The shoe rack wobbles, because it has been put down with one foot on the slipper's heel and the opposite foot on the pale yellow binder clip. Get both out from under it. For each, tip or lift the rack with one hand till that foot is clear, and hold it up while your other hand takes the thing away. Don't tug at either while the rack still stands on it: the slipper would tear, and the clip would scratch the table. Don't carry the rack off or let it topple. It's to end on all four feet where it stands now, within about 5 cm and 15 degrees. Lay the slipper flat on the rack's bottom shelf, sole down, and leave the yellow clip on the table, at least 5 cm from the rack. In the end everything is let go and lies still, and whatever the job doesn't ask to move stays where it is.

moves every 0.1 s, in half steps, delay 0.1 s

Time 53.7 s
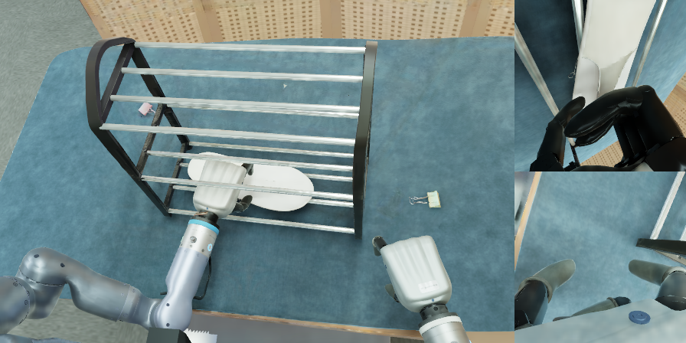C559 R529699315472592527479466592049e574624247 L467705365548579538514450586045e397656305

L500498500500500500512
L500500500500500500505
hold
hold
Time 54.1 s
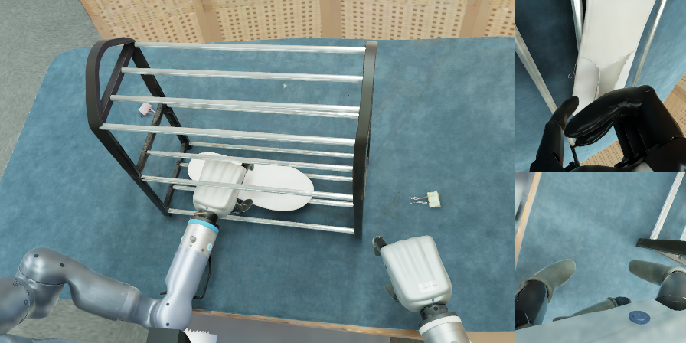C559 R529699315472592527479466592049e574624247 L467705365548579538514450586059e396656305

hold
L494492487508504499500
L489482475516506496500
L476486457514508496500
L468490442510510499500
L479496461504506499500
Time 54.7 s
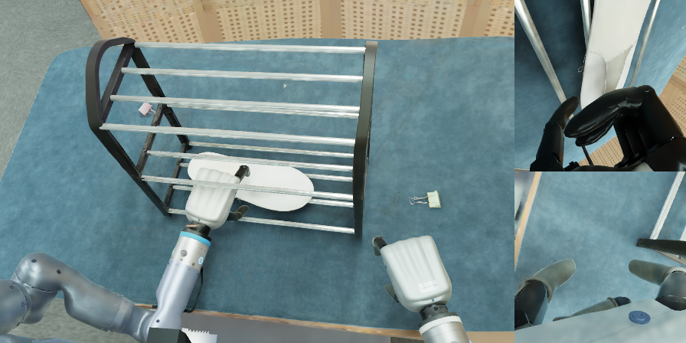C559 R529699315472592527479466592049e574624247 L464702358552574542517443580059e394657303

L477498463502506500500
L470498445502510500500
L469498446502508500500
L465498448500508500500
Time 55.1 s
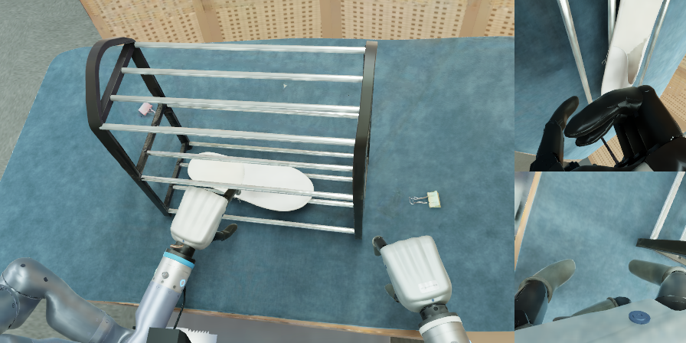C559 R529699315472592527479466592049e574624247 L460702349555574540522442578059e388657301

L462496445500512500500
L461498451500512500500
L465498462498510500500
L470496470498508500500
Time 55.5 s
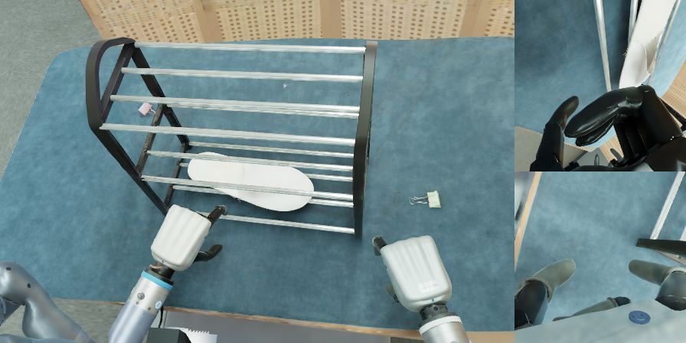C559 R529699315472592527479466592049e574624247 L453701339558574535528442576059e381655300

L473496477498506502500
L477498481498506500500e468490490
L482498486498506500500e470490488
L487500490
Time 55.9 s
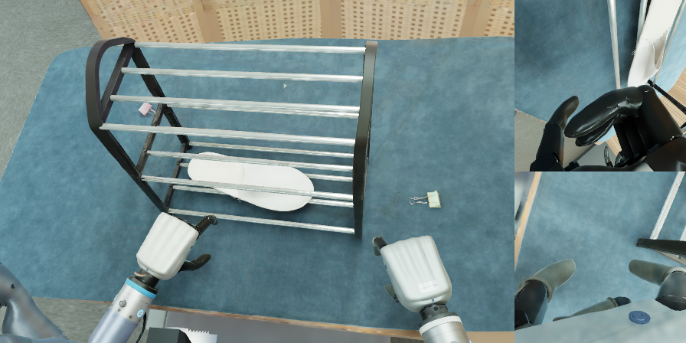C559 R529699315472592527479466592049e574624247 L448701334559574531532443576059e376653299

L488498489
L488500487498504500500
L487498490
L487498492500504500500
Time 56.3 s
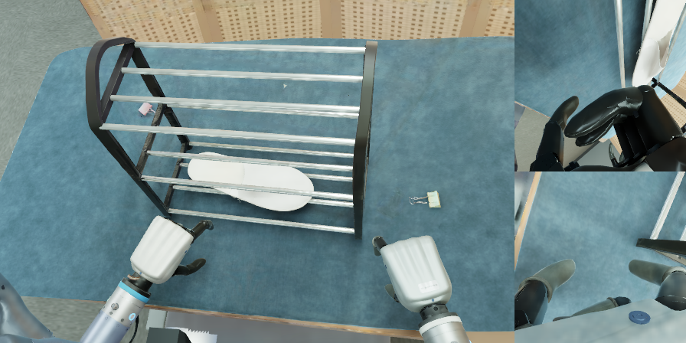C559 R529699315472592527479466592049e574624247 L446701332560575529534444575059e373652298

L491498493
L494500497
hold
hold
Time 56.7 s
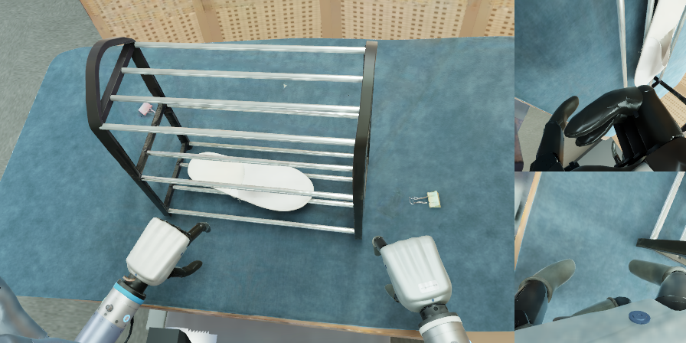C559 R529699315472592527479466592049e574624247 L445700331560575528535444575059e372651299

hold
hold
hold
hold
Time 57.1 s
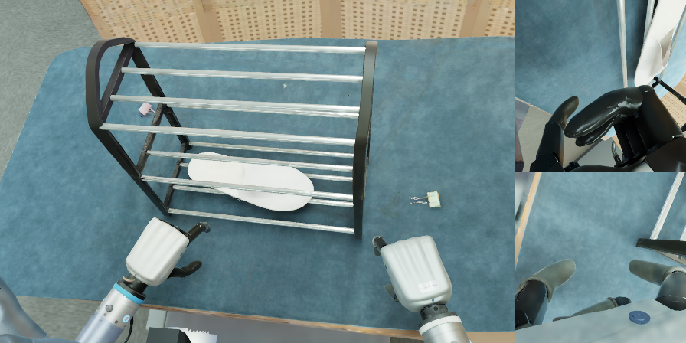C559 R529699315472592527479466592049e574624247 L445700331560575528535444575059e372651298

hold
hold
hold
hold
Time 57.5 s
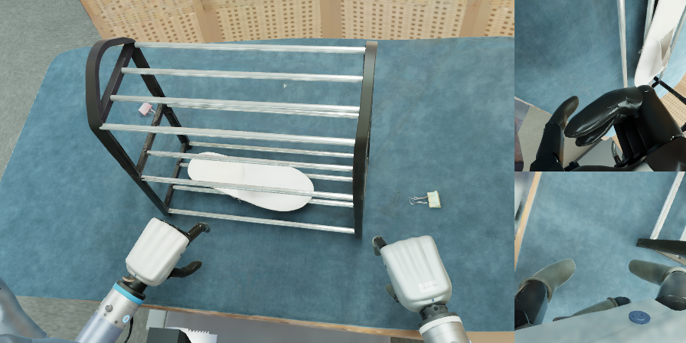C559 R529699315472592527479466592049e574624247 L445700331560575528535444575059e372651298

hold
hold
hold
hold
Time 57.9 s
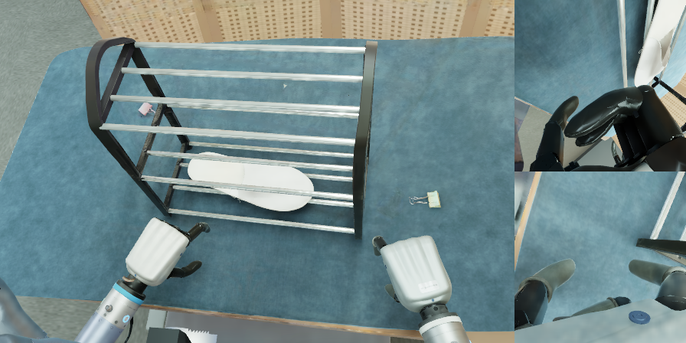C559 R529699315472592527479466592049e574624247 L445700331560575528535444575059e372651298

done
